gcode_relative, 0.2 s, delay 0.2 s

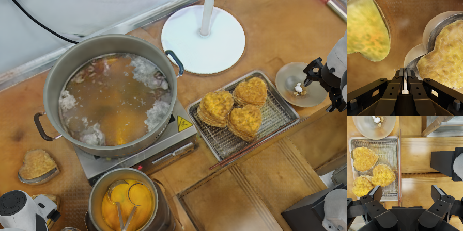R 322 -372 426, -4 -1 -100, -100 1 4, 85. L 427 539 125, -14 25 -96, -89 -45 1, 4. Camera 196 171 1182, 34 -20 -92, -51 -86 0

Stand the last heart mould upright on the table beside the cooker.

T2 G91 G1 X0.0 Y-0.2 Z-8.1 A0.0 B0.0 C0.0 S0.5
